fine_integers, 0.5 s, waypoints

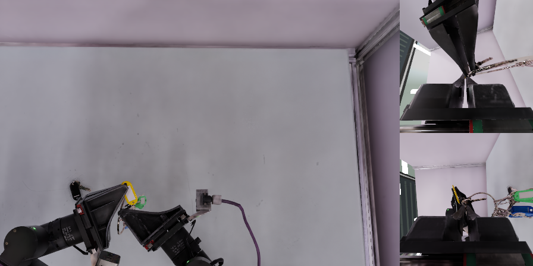R 321 -3 244, 75 67 -2, -4 2 -100, 7. L 359 6 265, 35 -94 0, 30 11 -95, 2. Camera 322 -140 1016, 20 0 -98, 2 -100 0
32110,-334,24391,-14730,6961,-6201,681,35851,576,26535,-287,19361,-18215,180

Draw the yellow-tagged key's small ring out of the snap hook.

32122,-335,24390,-14786,6948,-6240,128,35564,974,28128,-242,19345,-18195,0
